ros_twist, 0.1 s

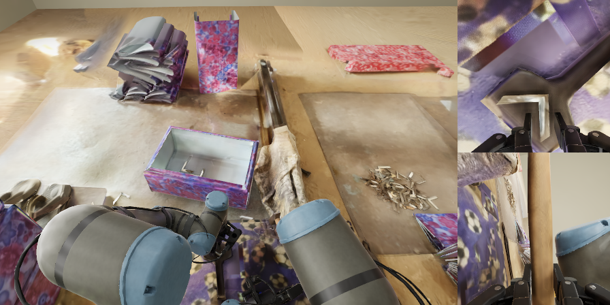R 128 -204 139, 38 -92 0, -16 -7 98, 27. L 289 95 32, -16 5 -99, -80 57 16, 30. Camera -80 52 1005, 68 -2 -73, -3 -100 0

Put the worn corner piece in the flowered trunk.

right_twist: {linear: {x: 0.000, y: 0.000, z: 0.000}, angular: {x: 0.00, y: 0.00, z: 0.00}}
right_gripper: {position: 0.000}
left_twist: {linear: {x: -0.005, y: 0.006, z: -0.005}, angular: {x: 0.00, y: 0.00, z: 0.00}}
left_gripper: {position: 0.030}
